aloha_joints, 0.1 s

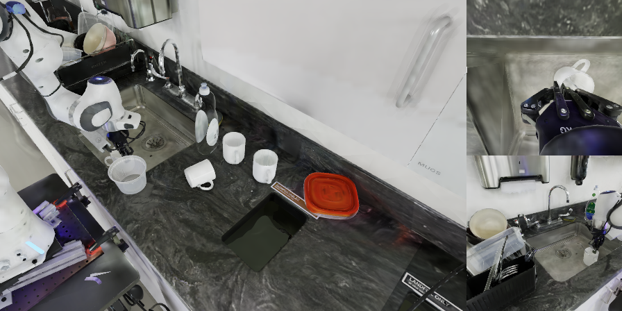R joints 14 14 1 -152 -1 165 16, 397 108 89, -2 -1 -100, 1 100 -1, 6. Camera 102 -749 924, 51 49 -71, 70 -72 1
[0.239, 0.252, 0.019, -2.652, -0.026, 2.886, 0.272, 0.07]

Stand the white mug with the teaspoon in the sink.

[0.239, 0.277, 0.027, -2.661, -0.014, 2.940, 0.279, 0.00]
